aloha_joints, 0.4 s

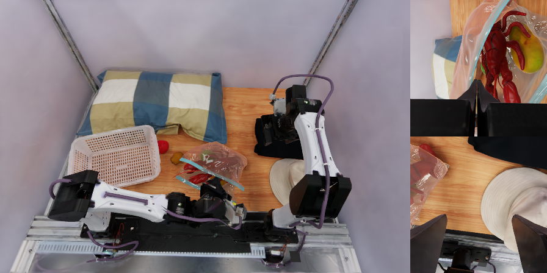R joints -3 87 86 -71 -5 -13, 298 -318 208, 32 7 -95, 17 -98 -1, 81. L joints -89 93 59 -3 -44 46, 141 -94 183, 70 -57 -43, -50 4 -86, 0. Camera -149 -38 919, 54 -1 -84, 2 -100 2
[-1.561, 1.630, 1.034, -0.045, -0.772, 0.805, 0.00, -0.060, 1.518, 1.501, -1.232, -0.094, -0.222, 0.88]

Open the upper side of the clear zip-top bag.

[-1.463, 1.624, 1.105, 0.036, -0.702, 0.756, 0.00, -0.060, 1.518, 1.501, -1.232, -0.094, -0.222, 0.87]
